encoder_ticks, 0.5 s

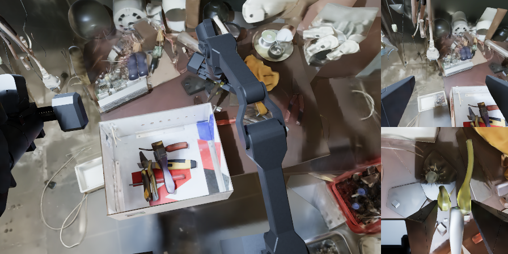R joints 8 148 126 -57 11 46, 537 -178 88, 21 -17 -96, -63 -78 -1, 37. L joints 1 70 74 -43 1 -1, 355 222 391, 78 -1 -63, 1 -100 3, 86. Camera 67 -21 866, 39 -5 -92, -14 -99 0
2140,3730,3476,1405,2173,2568,37,2058,2845,2891,1556,2060,2036,86

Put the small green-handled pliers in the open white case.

2142,3716,3490,1383,2157,2607,23,2058,2845,2891,1556,2060,2036,86
